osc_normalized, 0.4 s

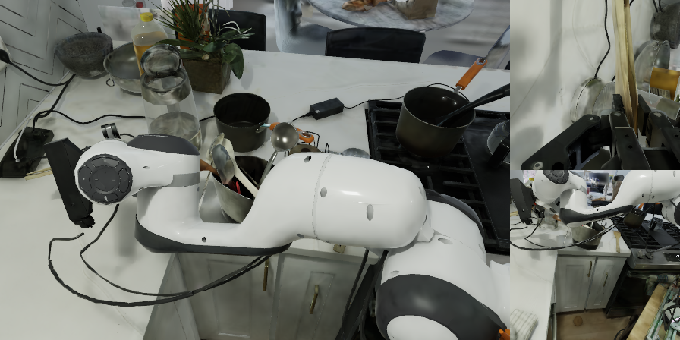R 831 315 224, 79 -16 -59, 58 -11 81, 12. Camera 177 388 791, 57 -38 -73, -55 -84 0

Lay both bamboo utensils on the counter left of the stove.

[0.035, 0.057, -0.351, 0.170, -0.007, -0.067, 0.99]
